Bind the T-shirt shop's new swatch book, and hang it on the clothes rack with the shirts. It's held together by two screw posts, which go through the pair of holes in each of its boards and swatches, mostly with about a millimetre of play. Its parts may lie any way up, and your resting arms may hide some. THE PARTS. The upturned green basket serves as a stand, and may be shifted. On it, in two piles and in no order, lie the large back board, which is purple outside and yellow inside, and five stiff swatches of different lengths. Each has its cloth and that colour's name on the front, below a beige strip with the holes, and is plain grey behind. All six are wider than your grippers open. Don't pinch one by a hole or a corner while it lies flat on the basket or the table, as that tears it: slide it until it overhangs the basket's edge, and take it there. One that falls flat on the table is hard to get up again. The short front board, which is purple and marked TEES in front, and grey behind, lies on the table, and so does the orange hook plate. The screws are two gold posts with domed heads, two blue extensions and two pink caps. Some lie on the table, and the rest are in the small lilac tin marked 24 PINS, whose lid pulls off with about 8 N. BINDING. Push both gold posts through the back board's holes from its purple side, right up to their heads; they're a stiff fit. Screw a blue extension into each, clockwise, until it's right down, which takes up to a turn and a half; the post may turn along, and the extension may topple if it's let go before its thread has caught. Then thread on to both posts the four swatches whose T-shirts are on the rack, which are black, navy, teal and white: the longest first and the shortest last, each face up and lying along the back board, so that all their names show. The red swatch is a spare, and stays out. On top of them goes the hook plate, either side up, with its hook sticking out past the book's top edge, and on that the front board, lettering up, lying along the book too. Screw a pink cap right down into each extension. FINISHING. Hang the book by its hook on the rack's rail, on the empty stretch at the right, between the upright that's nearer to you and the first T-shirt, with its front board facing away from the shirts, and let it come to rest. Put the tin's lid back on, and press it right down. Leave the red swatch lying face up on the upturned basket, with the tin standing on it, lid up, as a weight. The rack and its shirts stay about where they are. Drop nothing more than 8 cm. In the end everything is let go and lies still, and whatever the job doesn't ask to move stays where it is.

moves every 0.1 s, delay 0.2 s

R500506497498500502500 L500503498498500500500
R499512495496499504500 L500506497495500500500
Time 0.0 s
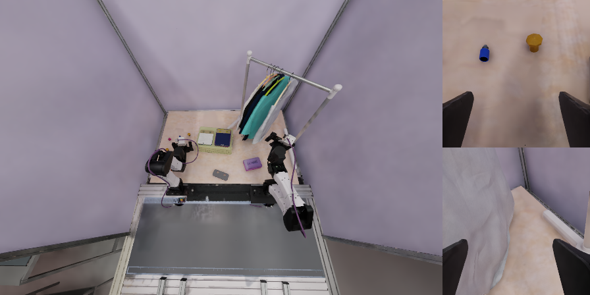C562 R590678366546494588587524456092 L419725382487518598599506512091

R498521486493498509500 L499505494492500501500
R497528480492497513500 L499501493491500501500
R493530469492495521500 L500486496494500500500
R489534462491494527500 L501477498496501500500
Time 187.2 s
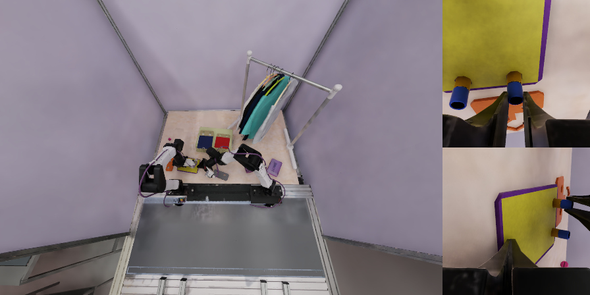C562 R448737332420544460448415511000 L414732334498599490479490403016

R503507498499501497500 L501502499498508501490
R503507499498501497500 L501501499498506501490
R503507498498501496500 L501502498498505501490
R503507498499501496500 L500501499499503501490
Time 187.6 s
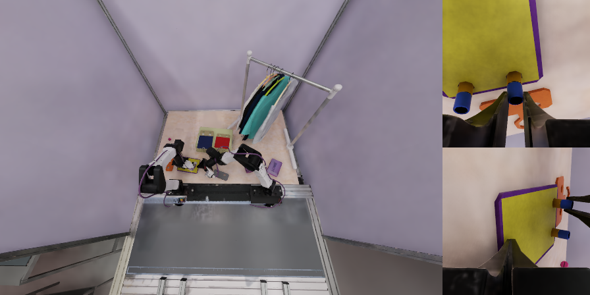C562 R448737332420544460448415511000 L414732334496599489467489406016

R503507498499501496500 L500501499
R503507498498501496500
R503507498498501497500 L500501499
R503507498499501497500 L500501499
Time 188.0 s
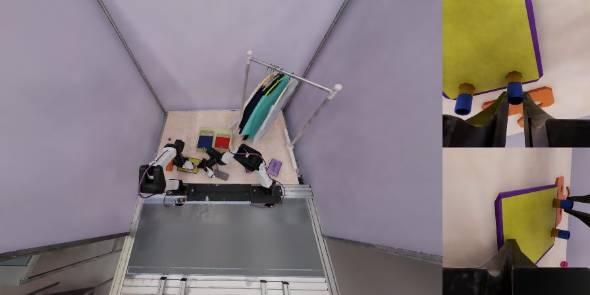C562 R448737332420544460448415511000 L414732334495599489464488407016

R503507498499501496500 L500501499
R503507498499501496500
R503507499498501496500 L500501499499500500525
R503507498499501497500 L500501499499500500525
R503507498499501497500 L500501499499500500523
R503507498498501496500 L500499496
R503507498498501496500 L500498496
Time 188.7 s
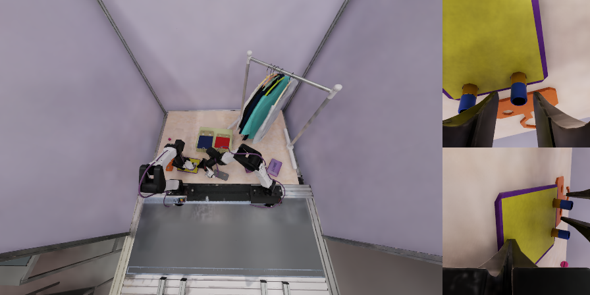C562 R448737332420544460448415511000 L414732335495599491464489407039

R503507498499501497500 L500498496
R503507498499501497500 L500498496
R503507498499501497500 L500498499503492501500
R503507498498501496500 L501498503509485501500
R503507498498501496500 L502498503512466502500
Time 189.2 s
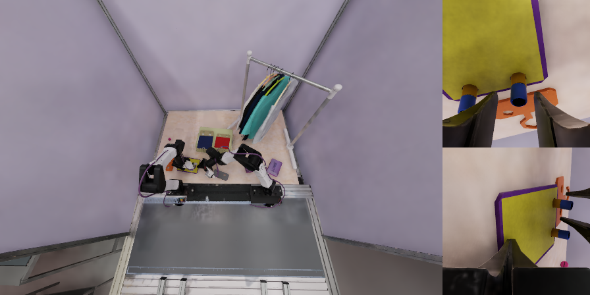C562 R448737332420544460448415511000 L414732335495599490464489407040

R503507498498501496500 L502498502515450502500
R503507498499501496500 L501498505514434502500
R503507498499501497500 L500499505512424502500
R503507498499501497500 L500499507510417501500
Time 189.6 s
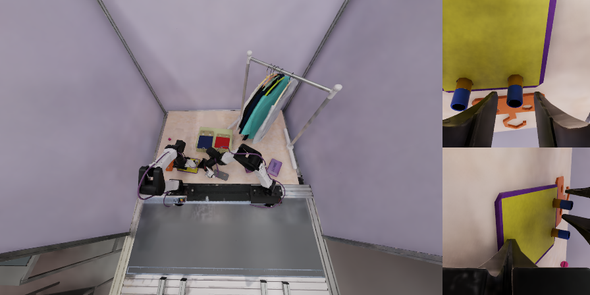C562 R448737332420544460448415511000 L414732334495600495491495401040

R503507499498501497500 L500497511509413501500
R503507498499501496500 L499494516511411501500
R503507498498501496500 L498494517512410502500
R503507498498501497500 L498495515512411502500
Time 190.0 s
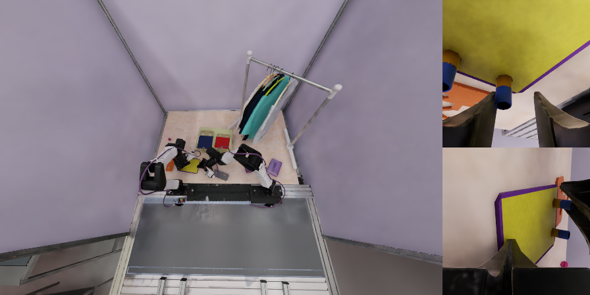C562 R448737332420544460448415511000 L414733332494600494559499420040

R503507499499501497500 L498496515511412502500
R503507498499501496500 L498496516511416502500
R503507498498501496500 L497495517511420502500
R503507498498501497500 L497495517510433502500
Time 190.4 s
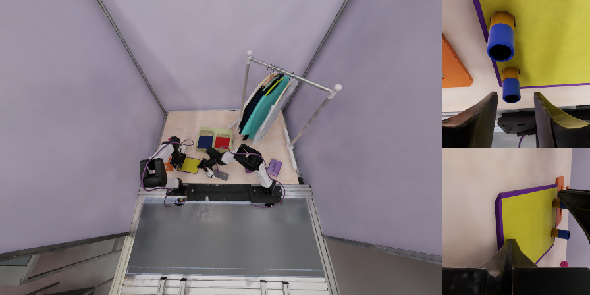C562 R448737332420544460448415511000 L414733331495600494599504489040

R503507498499501497500 L496495517510445502500
R503507498499501497500 L497495517509464502500
R503507498499501496500 L497495517508477502500
R503507498498501496500 L497495516508487502460
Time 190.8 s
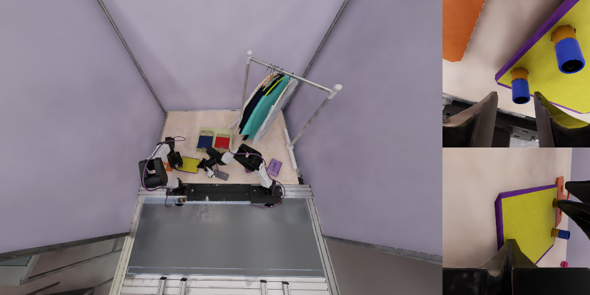C562 R448737332420544460448415511000 L413733331496600494587506548040

R503507498498501496500 L496495515507492502460
R503507498499501496500 L495495515507494502475
R503507498499501497500 L495495514507495502485
R503507499499501497500 L495495513507497502485
